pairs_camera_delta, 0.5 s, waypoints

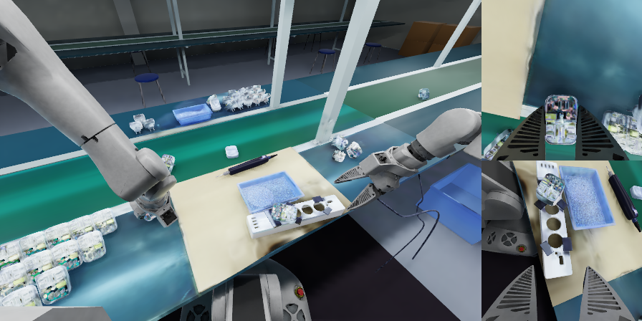R 356 116 669, -37 56 74, -13 -82 56, 91. L -319 174 685, -40 41 82, -65 50 -57, 59. Base. Camera 631, 0 -75 -66

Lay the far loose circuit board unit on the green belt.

R: rotation rx=+0.0 ry=+0.1 rz=+0.0 grip=+1 | L: position x=+0 y=-34 z=-28 rotation rx=+0.1 ry=+0.0 rz=+0.0 grip=-41 | base forward=+0 left=+0 turn_left=+0.0
